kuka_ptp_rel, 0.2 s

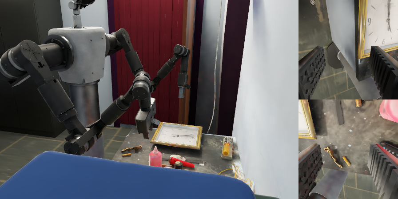R joints -61 92 92 -106 22 136 13, 472 -210 191, -4 32 -95, 3 -95 -32, 45. L joints -120 -100 94 -111 -21 135 -27, 499 325 188, 3 -37 -93, 4 -93 37, 46. Camera 799 -1082 685, -32 88 -34, 94 35 0

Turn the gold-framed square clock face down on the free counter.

R: PTP_REL {A1 -0.67, A2 0.85, A3 0.20, A4 0.58, A5 0.30, A6 -1.68, A7 -0.05}
R: GRIP(43.7)
L: PTP_REL {A1 0.66, A2 -0.11, A3 -1.10, A4 0.28, A5 -0.90, A6 -1.30, A7 0.56}
L: GRIP(43.9)
